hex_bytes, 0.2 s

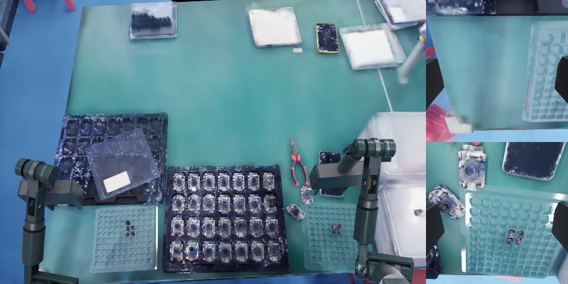R 347 1115 412, 0 100 -1, 100 1 7, 80. L -481 1117 365, 0 100 -2, 100 0 3, 80. Camera 1245, -2 89 46, 100 2 0

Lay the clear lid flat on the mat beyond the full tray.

80080080080080080000182480D8167FD81D7E2000
